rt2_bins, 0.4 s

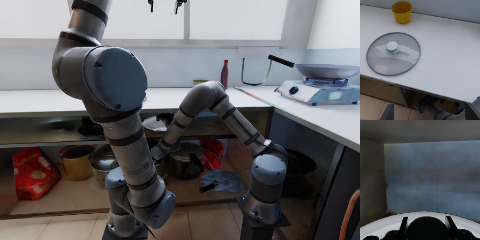R 715 121 505, 98 20 -5, 21 -98 0, 50. L 208 110 1073, 62 17 -77, 26 -97 0, 88. Camera -554 122 935, 93 -9 -35, -10 -100 0

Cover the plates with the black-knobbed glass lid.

0 127 128 128 128 128 128 207 128 128 128 128 128 128 0
